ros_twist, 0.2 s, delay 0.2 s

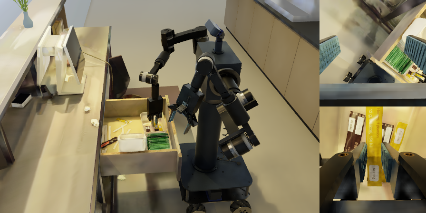R 367 -11 -131, 2 -9 -100, -95 -31 1, 19. L 302 497 232, 30 -1 -95, 63 -75 20, 84. Camera 491 1561 1082, -8 -82 -56, -99 10 0

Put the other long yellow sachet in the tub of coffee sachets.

right_twist: {linear: {x: -0.001, y: 0.000, z: -0.003}, angular: {x: 0.00, y: 0.01, z: -0.01}}
right_gripper: {position: 0.038}
left_twist: {linear: {x: 0.000, y: 0.000, z: 0.000}, angular: {x: 0.00, y: 0.00, z: 0.00}}
left_gripper: {position: 0.084}
